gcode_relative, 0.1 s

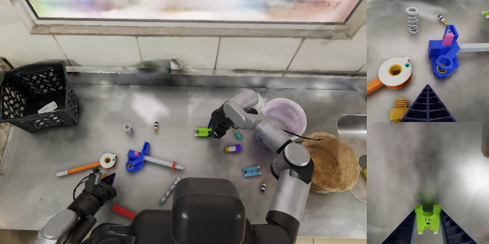R 470 -88 21, 1 23 -97, -100 0 -1, 36. L 257 300 58, 78 -33 -53, -33 -94 10, 0. Camera 7 32 1181, 40 0 -92, 3 -100 1

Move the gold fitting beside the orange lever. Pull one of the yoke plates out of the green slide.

T1 G91 G1 X0.1 Y-0.5 Z-2.1 A-0.2 B0.0 C0.0 S0.0
